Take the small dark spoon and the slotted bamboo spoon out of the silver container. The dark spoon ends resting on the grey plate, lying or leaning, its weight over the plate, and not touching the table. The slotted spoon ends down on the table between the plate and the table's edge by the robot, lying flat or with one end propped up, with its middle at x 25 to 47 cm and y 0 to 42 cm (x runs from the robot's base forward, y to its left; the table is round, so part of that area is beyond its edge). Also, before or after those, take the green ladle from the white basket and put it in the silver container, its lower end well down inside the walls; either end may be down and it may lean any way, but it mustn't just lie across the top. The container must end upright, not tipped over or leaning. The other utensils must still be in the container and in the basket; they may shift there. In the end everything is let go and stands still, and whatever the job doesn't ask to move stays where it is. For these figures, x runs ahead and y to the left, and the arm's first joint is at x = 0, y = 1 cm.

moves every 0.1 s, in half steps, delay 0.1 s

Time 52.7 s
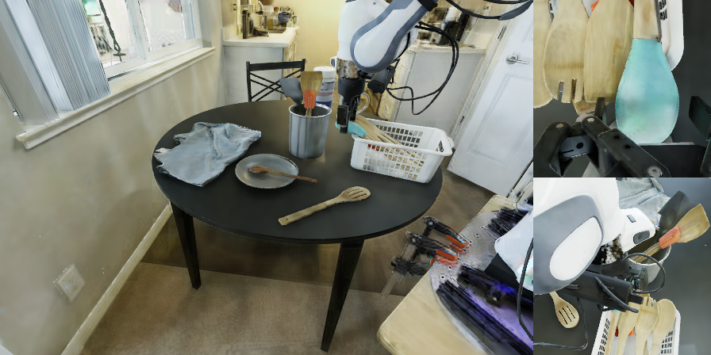C533 R567580444515598515448520417073e615448356

R502500502500500498460
R502500502500500498460
R502502502500500498460
R502502502500500498460
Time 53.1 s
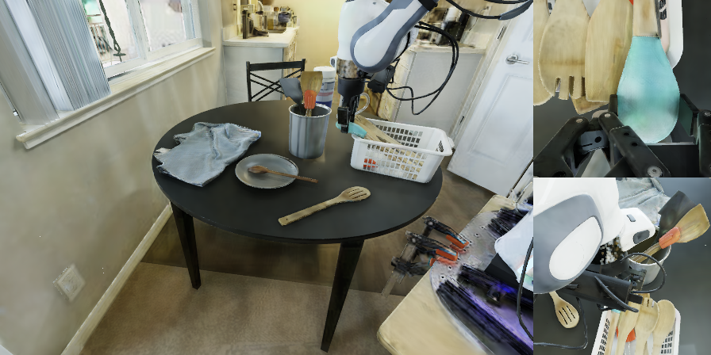C533 R567580444515598515448520417057e615448356

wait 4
R502494502
R500484504
R498460506
R495434510
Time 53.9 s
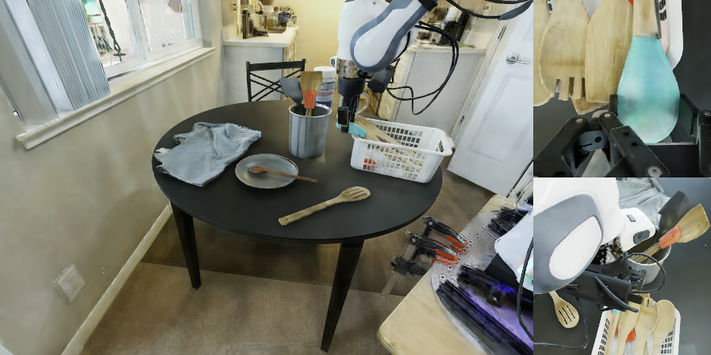C533 R567580444515598515448520417056e615447356

R489392513502494504490
R487358511505492508490
R490332505507486513490
R494318500509482517490
